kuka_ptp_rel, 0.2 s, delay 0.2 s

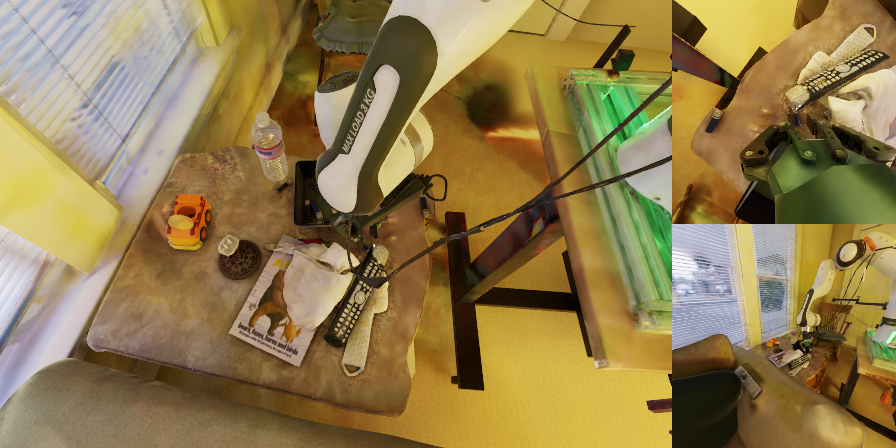R joints 11 56 -4 -115 46 154 16, 460 69 53, -20 24 -95, 78 63 0, 32. Camera 496 383 721, 4 -45 -89, -100 -9 0

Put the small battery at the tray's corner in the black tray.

PTP_REL {A1 -0.57, A2 2.13, A3 1.01, A4 1.37, A5 0.13, A6 1.10, A7 -0.18}
